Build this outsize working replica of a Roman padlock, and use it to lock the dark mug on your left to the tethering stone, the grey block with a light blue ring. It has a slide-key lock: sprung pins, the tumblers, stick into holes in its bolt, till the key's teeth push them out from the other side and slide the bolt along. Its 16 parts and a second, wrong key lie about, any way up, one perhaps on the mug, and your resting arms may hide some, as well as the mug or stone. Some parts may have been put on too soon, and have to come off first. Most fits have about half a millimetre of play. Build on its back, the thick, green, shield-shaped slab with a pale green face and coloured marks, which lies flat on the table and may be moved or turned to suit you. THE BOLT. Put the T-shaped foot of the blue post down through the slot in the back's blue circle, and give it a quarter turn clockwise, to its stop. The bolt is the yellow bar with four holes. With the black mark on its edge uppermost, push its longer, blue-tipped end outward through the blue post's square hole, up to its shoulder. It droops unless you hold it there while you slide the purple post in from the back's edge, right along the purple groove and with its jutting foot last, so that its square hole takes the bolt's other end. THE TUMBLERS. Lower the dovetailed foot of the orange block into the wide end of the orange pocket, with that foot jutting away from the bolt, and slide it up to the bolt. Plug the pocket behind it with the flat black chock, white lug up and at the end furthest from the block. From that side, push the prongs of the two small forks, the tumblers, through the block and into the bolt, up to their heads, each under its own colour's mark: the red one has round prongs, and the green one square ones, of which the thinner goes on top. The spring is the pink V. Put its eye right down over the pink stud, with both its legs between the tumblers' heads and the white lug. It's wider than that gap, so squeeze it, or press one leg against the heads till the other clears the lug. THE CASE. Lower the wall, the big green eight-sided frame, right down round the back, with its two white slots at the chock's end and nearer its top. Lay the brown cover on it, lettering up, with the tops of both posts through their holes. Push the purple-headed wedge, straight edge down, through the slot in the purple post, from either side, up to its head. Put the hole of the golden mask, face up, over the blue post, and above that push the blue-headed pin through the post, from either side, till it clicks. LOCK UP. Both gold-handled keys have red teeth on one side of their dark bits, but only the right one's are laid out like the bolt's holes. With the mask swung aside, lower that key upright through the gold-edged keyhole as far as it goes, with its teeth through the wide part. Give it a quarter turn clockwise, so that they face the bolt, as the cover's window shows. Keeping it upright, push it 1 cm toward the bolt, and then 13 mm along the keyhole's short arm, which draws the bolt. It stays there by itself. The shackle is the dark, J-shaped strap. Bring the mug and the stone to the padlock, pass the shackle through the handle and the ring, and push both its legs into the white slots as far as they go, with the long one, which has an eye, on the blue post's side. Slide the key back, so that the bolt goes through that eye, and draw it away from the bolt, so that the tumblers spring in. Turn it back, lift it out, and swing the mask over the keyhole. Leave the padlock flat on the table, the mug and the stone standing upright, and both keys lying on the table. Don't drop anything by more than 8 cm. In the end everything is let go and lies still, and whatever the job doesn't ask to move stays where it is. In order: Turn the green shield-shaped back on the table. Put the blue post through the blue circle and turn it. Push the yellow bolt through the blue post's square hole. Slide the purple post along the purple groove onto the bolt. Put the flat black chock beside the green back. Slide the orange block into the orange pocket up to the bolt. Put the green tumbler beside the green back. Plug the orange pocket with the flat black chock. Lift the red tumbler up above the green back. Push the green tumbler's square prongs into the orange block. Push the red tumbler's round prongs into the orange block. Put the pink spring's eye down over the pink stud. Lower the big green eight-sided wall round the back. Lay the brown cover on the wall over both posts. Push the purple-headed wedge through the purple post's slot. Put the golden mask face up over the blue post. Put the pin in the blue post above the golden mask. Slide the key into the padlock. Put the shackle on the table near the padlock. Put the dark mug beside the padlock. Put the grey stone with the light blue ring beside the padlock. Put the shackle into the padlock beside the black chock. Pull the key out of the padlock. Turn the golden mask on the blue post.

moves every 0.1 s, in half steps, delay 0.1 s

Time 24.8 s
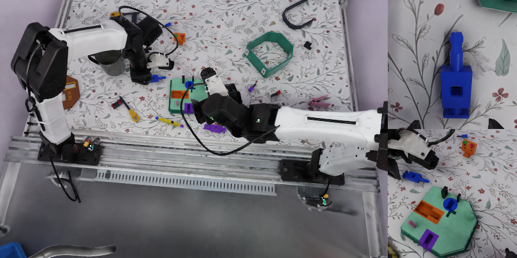C571 R507676340462558572588499548093 L454709372502600502513502401056

L500534494494500504500
L502528496494500504500
L502526494494500504500
L500526494494500504500
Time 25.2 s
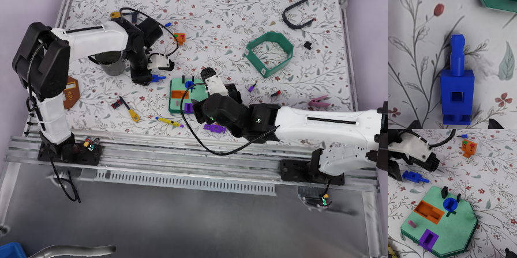C571 R507676340462558572588499548093 L454710372502600502513502401056

L500526494494500504500
L500522494494500504500
L500514496
L502504498
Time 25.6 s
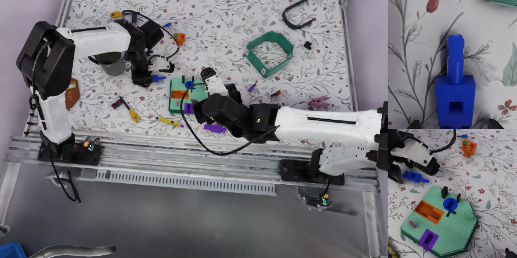C571 R507676340462558572588499548093 L453713372500600500513500401056

hold
hold
L500498500500500500460
L500498500500500500460
